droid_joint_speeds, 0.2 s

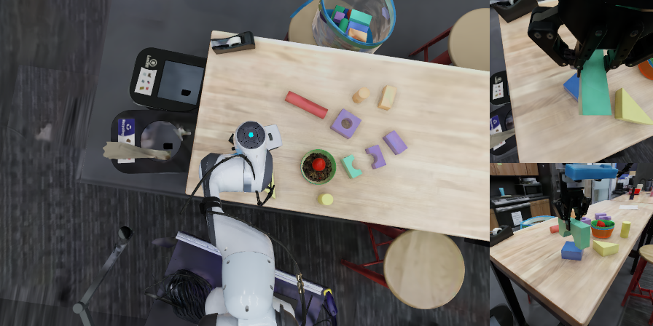R joints 6 -10 13 -137 2 129 27, 446 155 120, -1 0 -100, -17 -98 0, 35. Camera 312 121 1412, 7 3 -100, 33 -94 0

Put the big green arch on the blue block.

[0.00, 0.07, 0.01, -0.05, -0.01, 0.10, 0.06, 0.99]
